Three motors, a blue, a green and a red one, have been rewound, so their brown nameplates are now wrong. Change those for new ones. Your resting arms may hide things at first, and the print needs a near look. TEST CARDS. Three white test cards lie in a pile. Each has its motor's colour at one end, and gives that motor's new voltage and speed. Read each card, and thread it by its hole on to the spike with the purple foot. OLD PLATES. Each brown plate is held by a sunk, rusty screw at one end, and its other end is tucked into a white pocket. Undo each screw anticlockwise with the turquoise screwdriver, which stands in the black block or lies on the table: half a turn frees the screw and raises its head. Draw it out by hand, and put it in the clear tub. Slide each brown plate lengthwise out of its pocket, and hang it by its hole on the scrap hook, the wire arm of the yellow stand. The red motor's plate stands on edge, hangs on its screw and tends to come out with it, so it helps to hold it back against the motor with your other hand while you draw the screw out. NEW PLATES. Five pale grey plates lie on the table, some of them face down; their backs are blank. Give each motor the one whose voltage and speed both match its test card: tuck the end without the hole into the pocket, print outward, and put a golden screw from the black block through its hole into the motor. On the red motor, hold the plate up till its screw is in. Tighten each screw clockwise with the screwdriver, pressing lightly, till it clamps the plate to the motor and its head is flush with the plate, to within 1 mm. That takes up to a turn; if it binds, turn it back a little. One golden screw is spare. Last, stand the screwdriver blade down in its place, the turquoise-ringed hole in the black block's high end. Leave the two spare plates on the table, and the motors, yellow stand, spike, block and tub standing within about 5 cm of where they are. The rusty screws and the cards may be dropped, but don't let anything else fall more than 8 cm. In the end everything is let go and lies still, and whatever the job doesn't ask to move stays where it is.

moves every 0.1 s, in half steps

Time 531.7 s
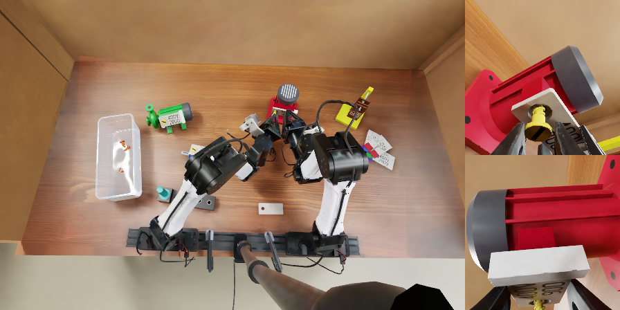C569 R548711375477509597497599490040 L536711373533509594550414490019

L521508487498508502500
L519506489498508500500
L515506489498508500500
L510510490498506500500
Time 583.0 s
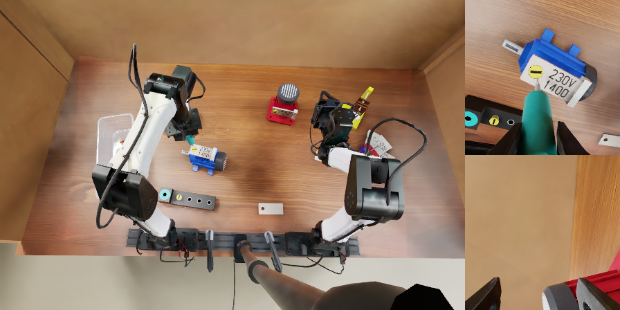C569 R575695381498525597494597475053 L463685338504600501594496535022

L479498511517406481490
L470498507525436479490
L470492497527454479490
L472494495527462479490
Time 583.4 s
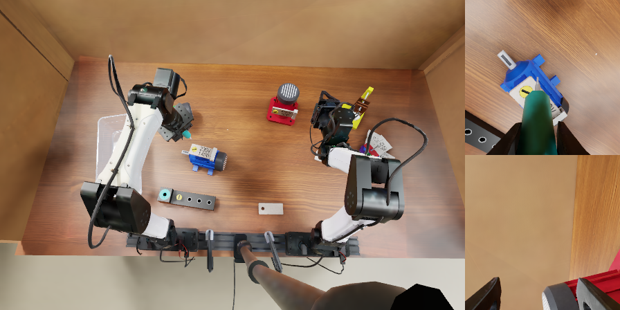C569 R575695381498525597494597475053 L458685342512597519573478565022

L472500495527466479490
L470506495527466483490
L470508495527466485490
L468514496528466491490
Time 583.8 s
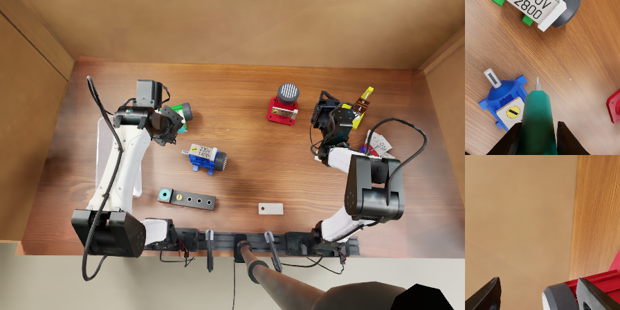C569 R575695381498525597494597475053 L453684345516591538559461570022

L464520498528464497490
L462530498526462505490
L458536498525460511490
L450542498523458519490
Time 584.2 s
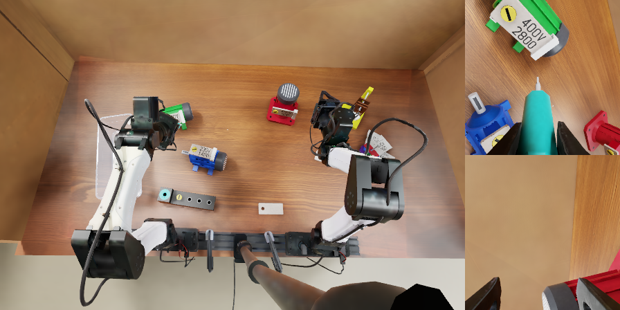C569 R575695381498525597494597475053 L448687348508581559544444570022

L450544498521458523490
L450544496517460525490
L456540496515464523490
L460532494513468523490
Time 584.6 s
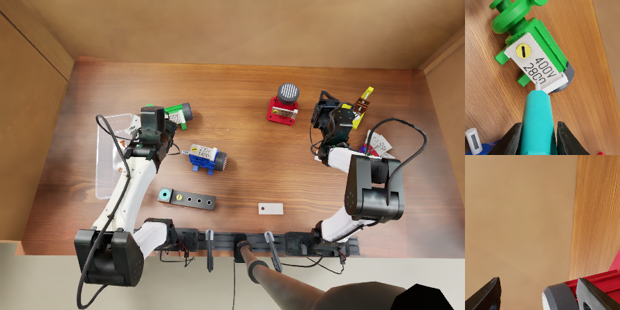C569 R575695381498525597494597475053 L442693350490573568536440571022

L469524489509476518490
L478520491503484514490
L482518495503488512490
L486522499500492510490
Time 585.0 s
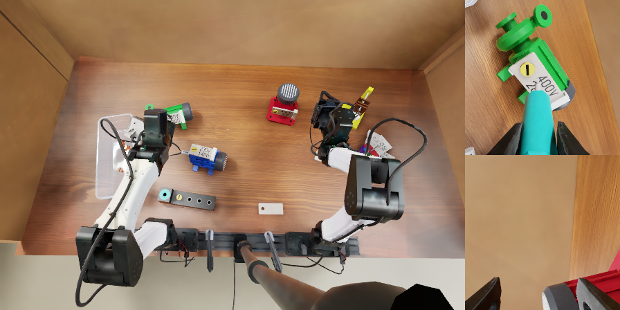C569 R575695381498525597494597475053 L439694352481569570534438571022

L488530497498494510490
L490532496496496508490
L490530496496496508490
L492526492496496508490
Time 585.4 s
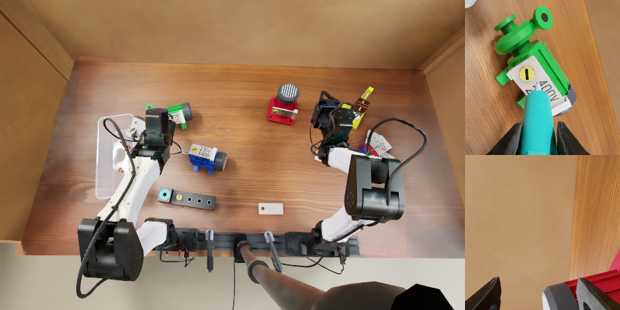C569 R575695381498525597494597475053 L438696353480569570533438571022

L493522488496496508490
L493518486496498508490
L493518488496498506490
L495518488496498506490
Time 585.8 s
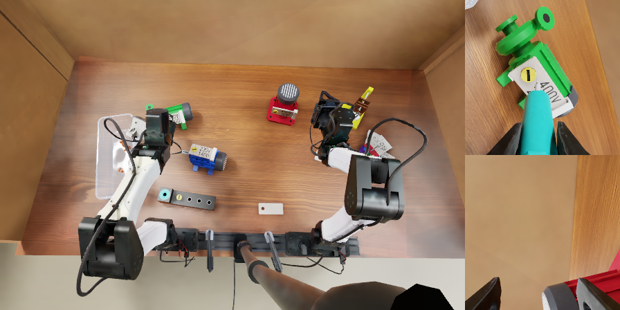C569 R575695381498525597494597475053 L438696353480569570533438571022

L495518488496498506490
L496514490498498506490
L496506494
L498502496
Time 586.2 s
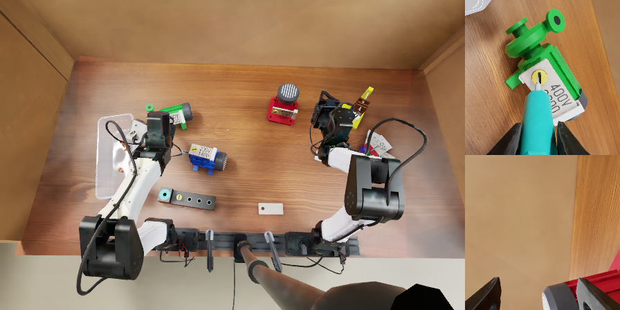C569 R575695381498525597494597475053 L437699352477569568533440573022

hold
L502496500
L504496500
L504496500
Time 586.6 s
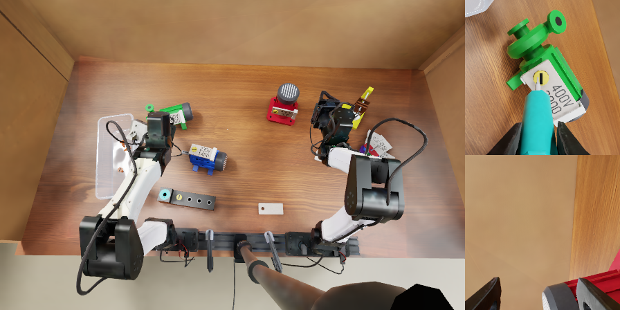C569 R575695381498525597494597475053 L437699352476569568534440573022

L502496500
L502496500
L502496500
hold
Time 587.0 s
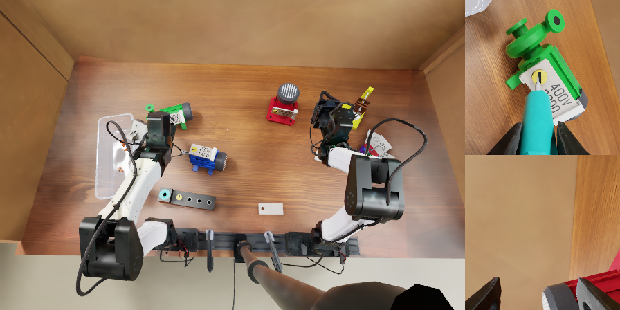C569 R575695381498525597494597475053 L437698352476569568534440572022

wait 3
L498502502
L498504504498502498490
L496506506
L496508508
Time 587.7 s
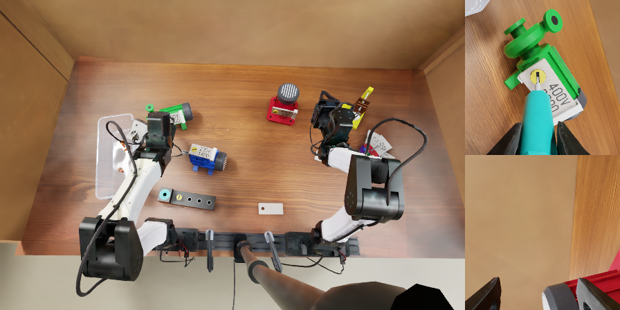C569 R575695381498525597494597475053 L437698352477569569535440572022

L496510510496504496490
L494512510496502494490
L494510508496502494490
L494506508
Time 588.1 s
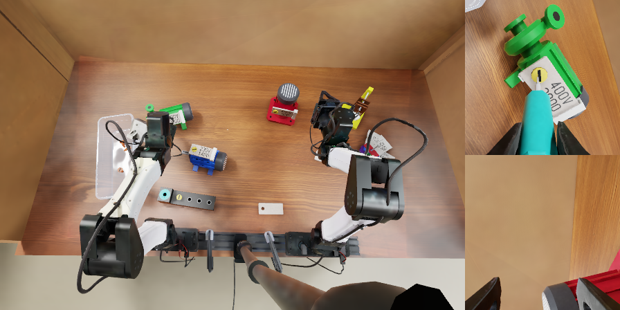C569 R575695381498525597494597475053 L437699352479570568535440572022

L494502508
L494502508
L494502508
L494502508
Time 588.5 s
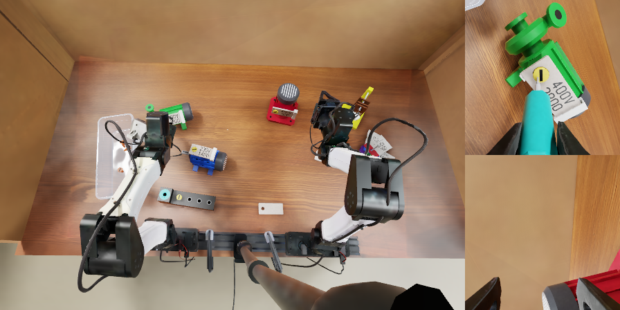C569 R575695381498525597494597475053 L437700352479571568535441573022

L496498508
L496494508
L496494508
L496494508
L496496508
L496494508
L496496508
L496490506502496498490
L494486504502496496490
L494482502502494494490
L492478500504492494490
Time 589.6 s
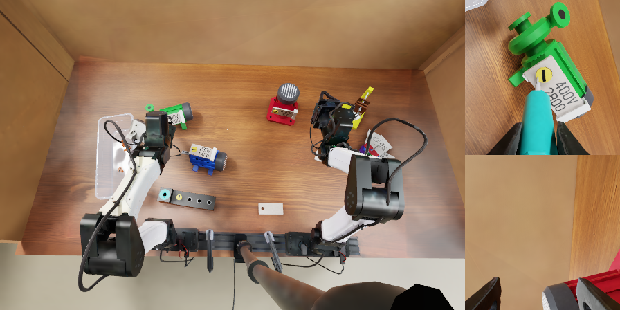C569 R575695381498525597494597475053 L437701352479572567535442574022

L494478504504492494490
L496476506506494496490
L496476506506496496490
L496478506506496496490
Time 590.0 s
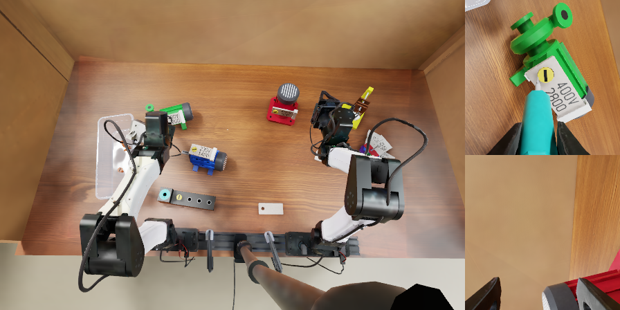C569 R575695381498525597494597475053 L437701352479572566533442574022

L496478506506496496490
L496478506506496496490
L498480506506496498490
L500488504
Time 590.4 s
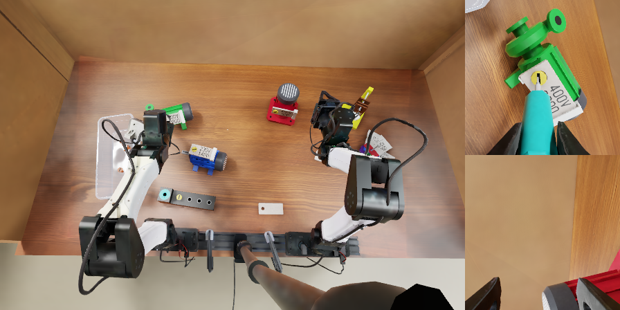C569 R575695381498525597494597475053 L436698352479571567531439573022

L500494500
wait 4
L500502502500500500490
L500504504500498498490
L500506506502498496490
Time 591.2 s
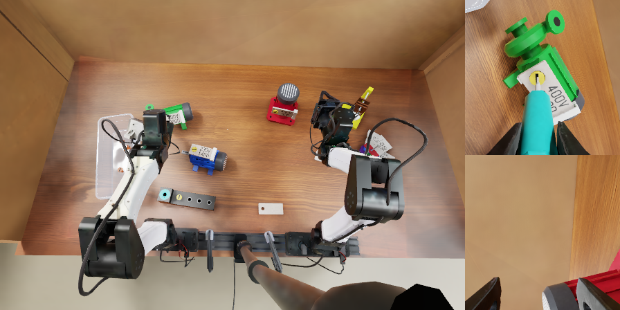C569 R575695381498525597494597475053 L436698352479571568530439573022

L500508508502496494490
L500510508502496494490
L500514508500496494490
L500516506
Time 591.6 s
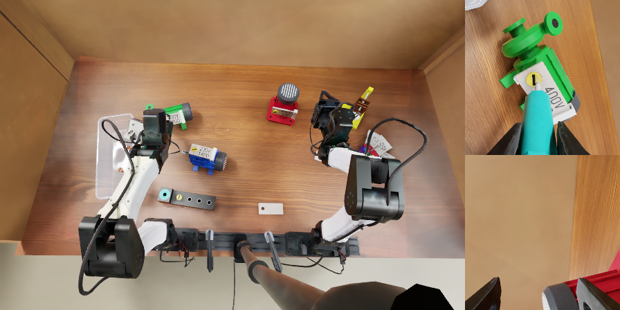C569 R575695381498525597494597475053 L436697353479570568527437573022

L500516506
L500512506
L500512504
L500510504
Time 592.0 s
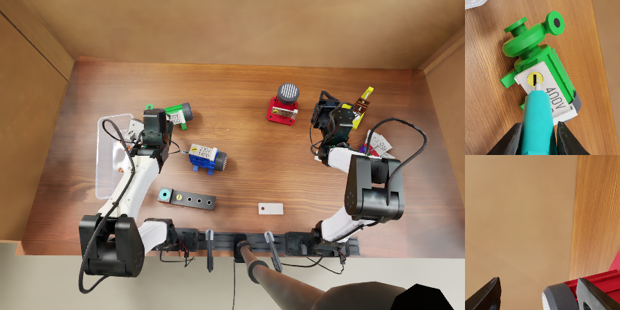C569 R575695381498525597494597475053 L436698353479570568526437573022

L500510504
L500510502
L500506502
L500504500
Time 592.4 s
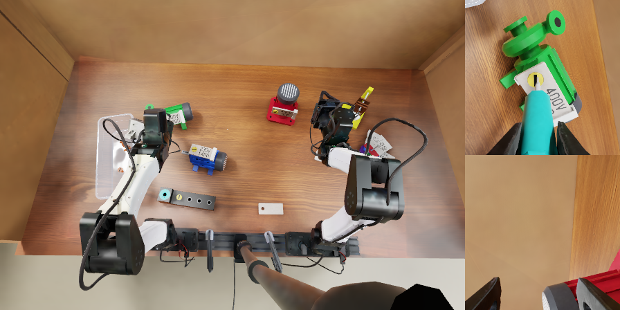C569 R575695381498525597494597475053 L436699354479570568526437573022

L502504500
L502504500
L502504500
L502504500
L502504500
L502504498
L500504498
L500504498
L500504498
L500502496
L500500492498502500490
L498498490
L497494486500504500490
L497494488
L499496488
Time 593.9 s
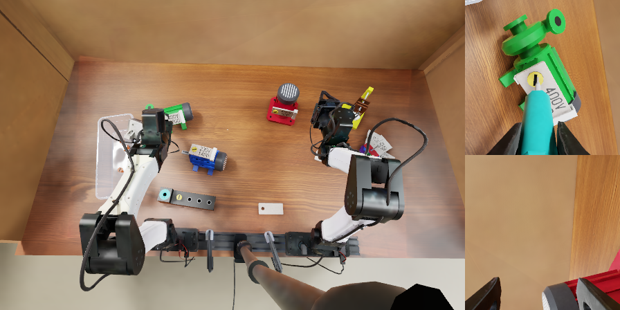C569 R575695381498525597494597475053 L436699354481571568525436573022

L499494488
L497494488
L497494488
L497494488
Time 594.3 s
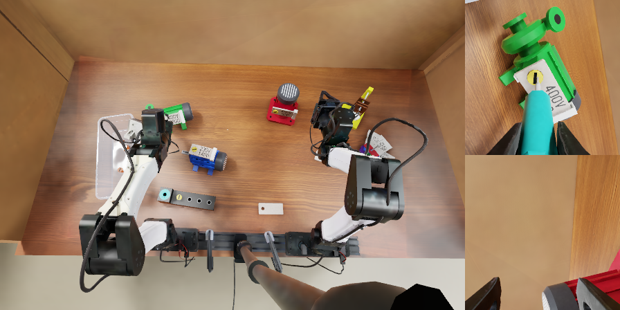C569 R575695381498525597494597475053 L436698354482571568526436573022

L498496490
L498502492
L498506492
L498506494
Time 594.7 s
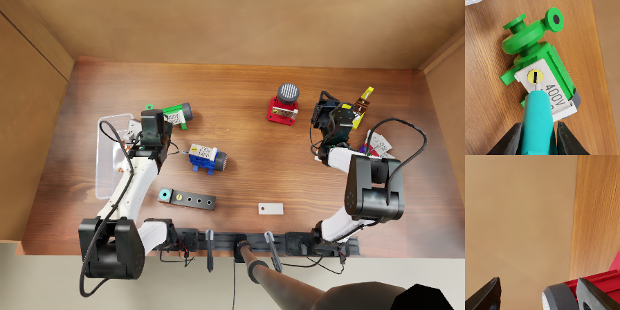C569 R575695381498525597494597475053 L436698353482571569527437572022

L498502498
hold
hold
hold
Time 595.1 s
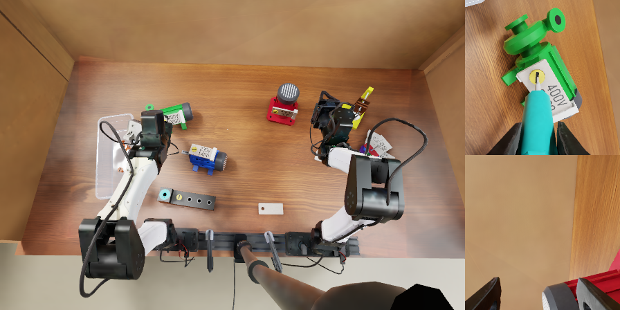C569 R575695381498525597494597475053 L436698352481571568527437573022

hold
L500502502498502502490
L500504504498504504490
L498506506498508506490
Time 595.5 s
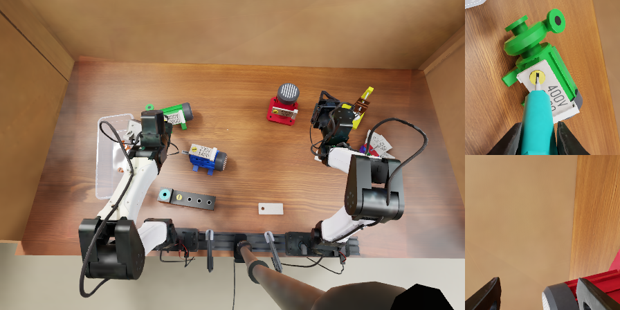C569 R575695381498525597494597475053 L436698352481571568529437573022

L498508506496508508490
L498510508496508508490
L500512510496510508490
L500508510498508506490
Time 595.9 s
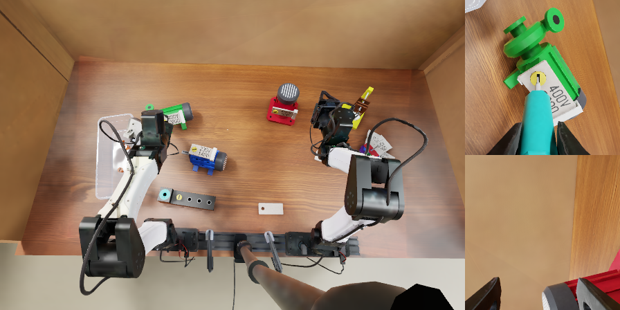C569 R575695381498525597494597475053 L436698353481571568534440572022

L500508508
L500506506
L500508506
L500508504
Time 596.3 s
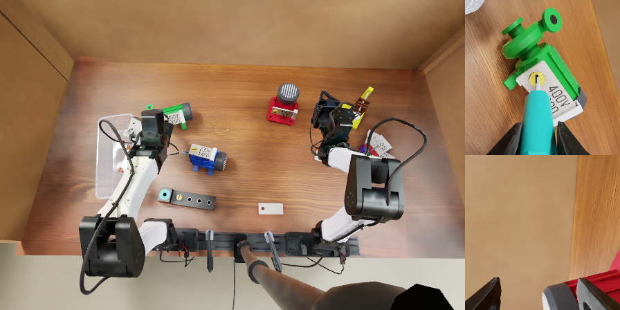C569 R575695381498525597494597475053 L436698353481570568536440572022

L500508504
L500506504
L502504502
hold
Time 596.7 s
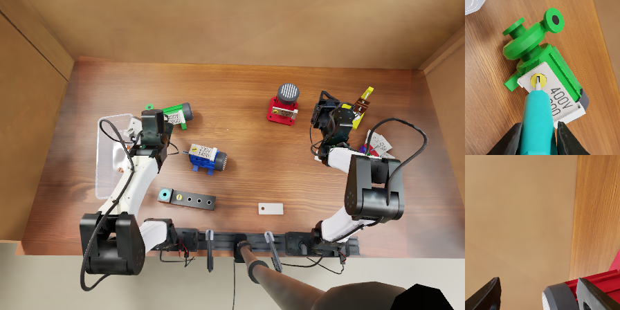C569 R575695381498525597494597475053 L435699353481571568536441572022

hold
hold
hold
hold
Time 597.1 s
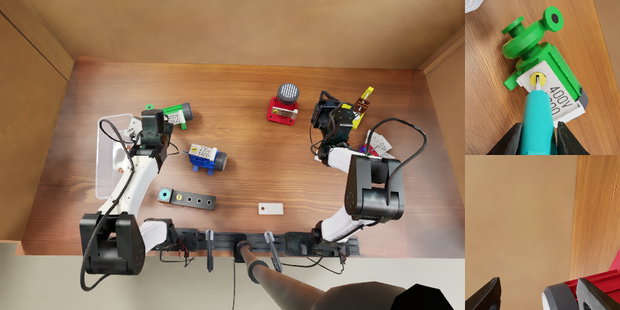C569 R575695381498525597494597475053 L436699354481571568536440572022

hold
L498502502500496496490
L496502506502492494490
L496502506493524524490
L496500504485556557490
L496502504478582583490
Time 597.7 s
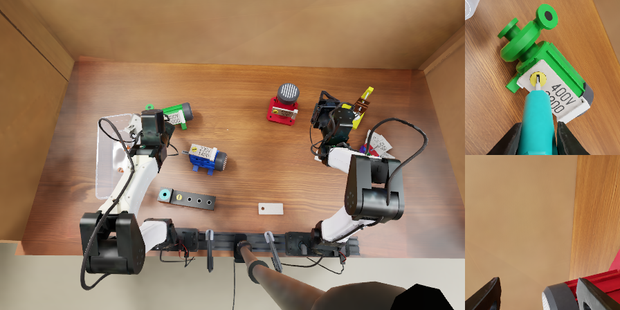C569 R575695381498525597494597475053 L436700354482571568553449567022

L496502504473596597490
L496502504471604606490
L496502504471608608490
L496502506471608610490
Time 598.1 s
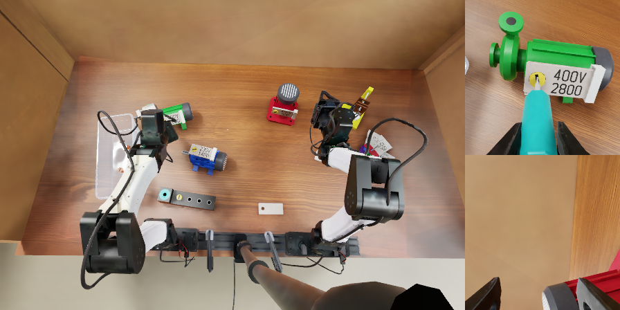C569 R575695381498525597494597475053 L436700354482571568595493532022

L496502506471610610490
L496502506471610610490
L498502506471612610490
L498502506471610610490
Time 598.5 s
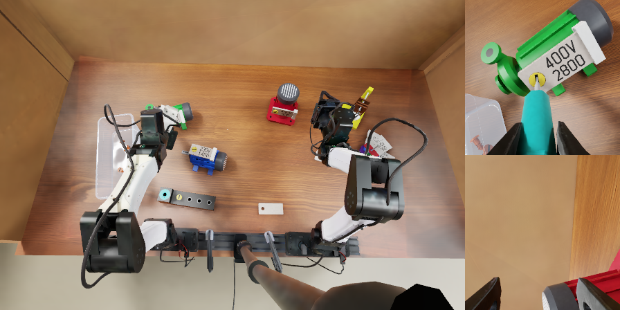C569 R575695381498525597494597475053 L435700354482571568587544477022

L498500506471610612490
L498500506471610612490
L498500506471610612490
L498500506478580579490
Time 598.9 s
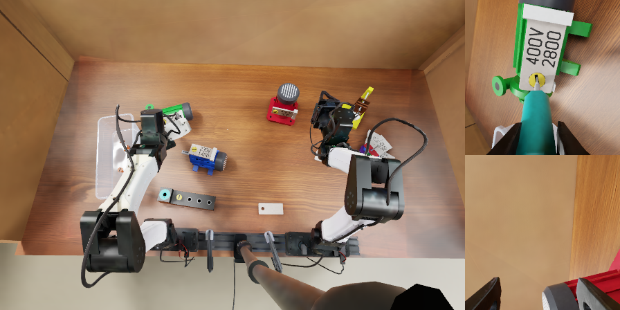C569 R575695381498525597494597475053 L435700354482571568532570436022

L498502506486550549490
L500502504493526526490
L500500504495516516490
L500502504496512510490
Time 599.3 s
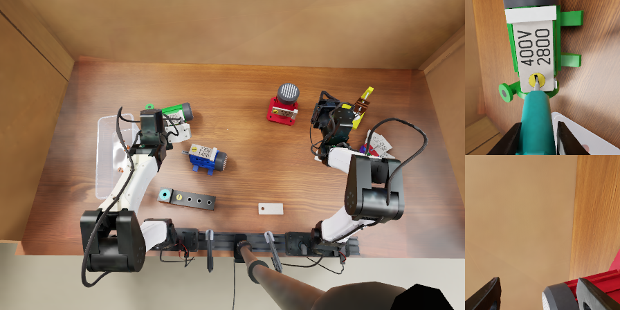C569 R575695381498525597494597475053 L435700355482571568514571431022

L502502504496510508490
L502502502496506506490
L502500502498504504490
hold
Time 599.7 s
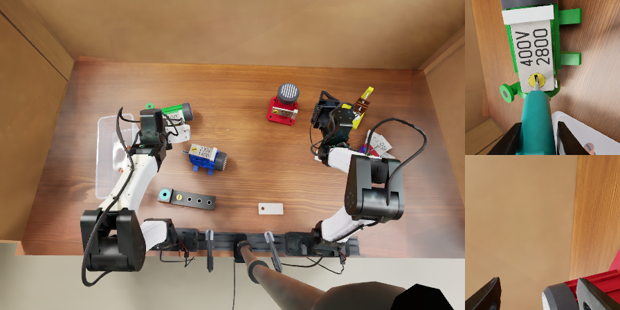C569 R575695381498525597494597475053 L435700355482571568510571430022

hold
hold
hold
L502500500500494492490
L504502500501488486490
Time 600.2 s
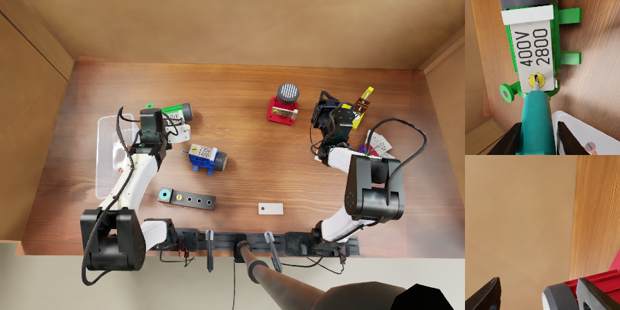C569 R575695381498525597494597475053 L434700355482571568509570430022

L504502498503482480490
L504502498505478476490
L506498494505480478490
L508494490503484482490
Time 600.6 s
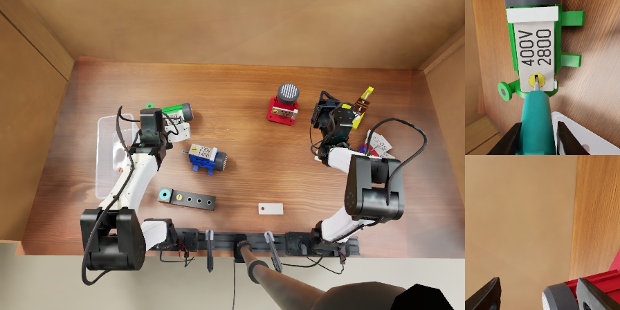C569 R575695381498525597494597475053 L434700355482571568516570431022

L507490486503488486490
L507484484503488488490
L505484484503488488490
L505486486503490488490
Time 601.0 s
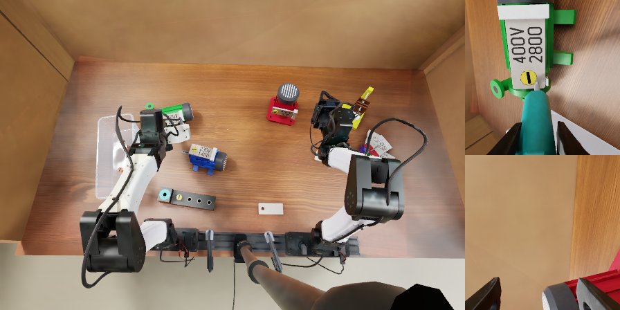C569 R575695381498525597494597475053 L434701353482573566518568429022

L506482496508490490490
L506480498510490490490
L506480500510490490490
L506480500510490490490
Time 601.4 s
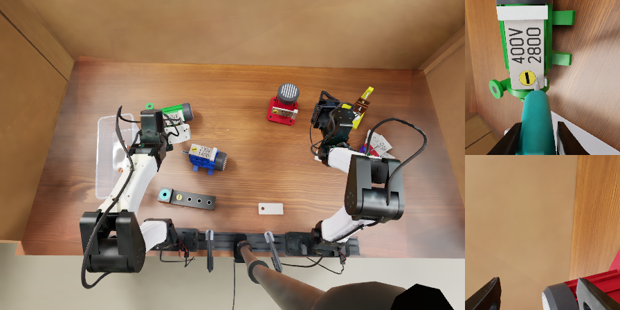C569 R575695381498525597494597475053 L435700353482573566519568429022

L504482498510492490490
L502486498508492492490
L502494498504496494490
L500502498
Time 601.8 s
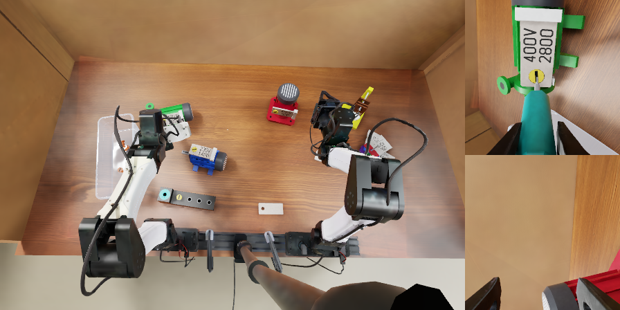C569 R575695381498525597494597475053 L435698353482571568524570433022

L500504498
L500504498
L500504498
L500504498
L500504498
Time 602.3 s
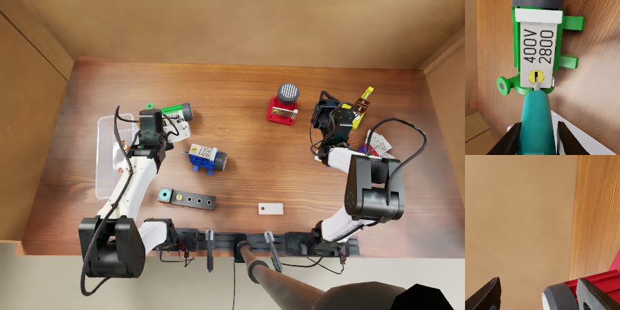C569 R575695381498525597494597475053 L435698353482571568524570433022

L500504498
hold
hold
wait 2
L521488489504500498490
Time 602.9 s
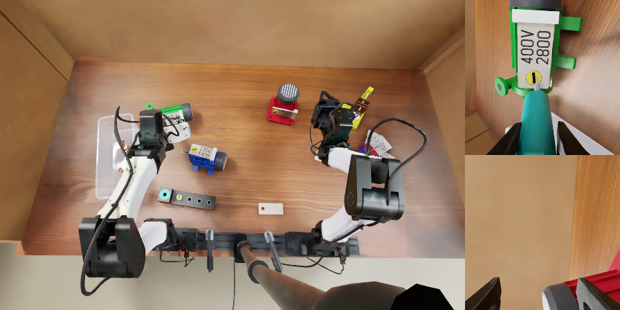C569 R575695381498525597494597475053 L436698352483571568524570433022

L543476478508502494490
L567480481513500485490
L576490492517496477490
L578504498517494473490
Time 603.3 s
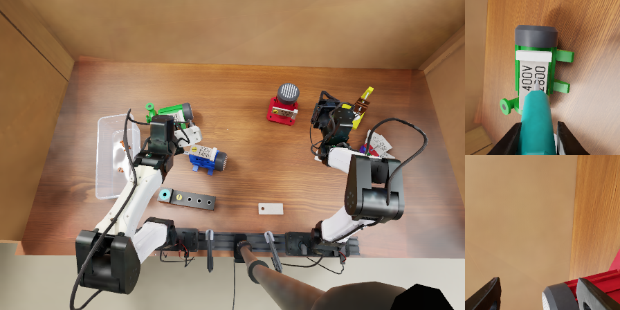C569 R575695381498525597494597475053 L448695350493567574526573436022

L548504500513490479490
L548502502513490479490
L558500503517490477490
L574502502519492473490
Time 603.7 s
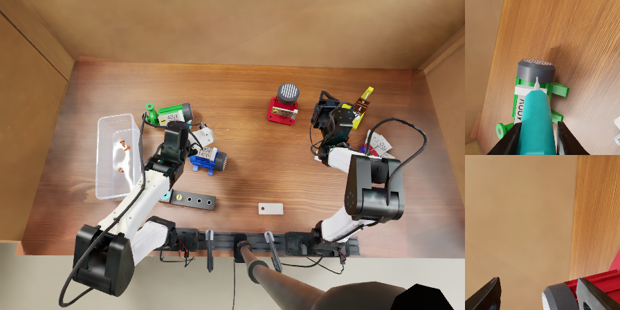C569 R575695381498525597494597475053 L460695350501560580534575443022

L546506500511490481490
L544510502509488482490
L554510505511488479490
L572514502513492475490
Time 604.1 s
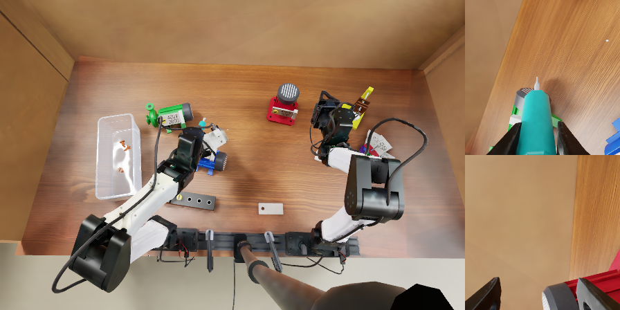C569 R575695381498525597494597475053 L472695351509552585542575449022

L544516500507490482490
L542518500507488482490
L552516503513490479490
L570520505515492477490
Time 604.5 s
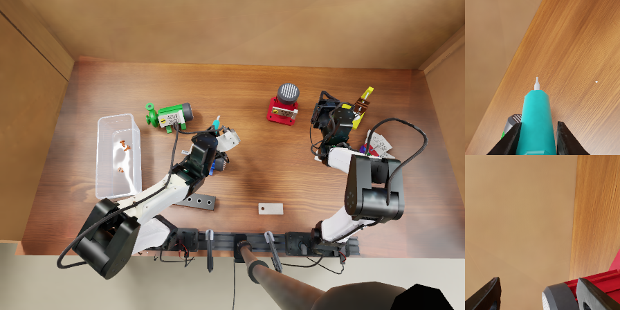C569 R575695381498525597494597475053 L484695351515543589551574456022

L540526500505490486490
L538530500505490486490
L550524504513490481490
L568534503513492479490
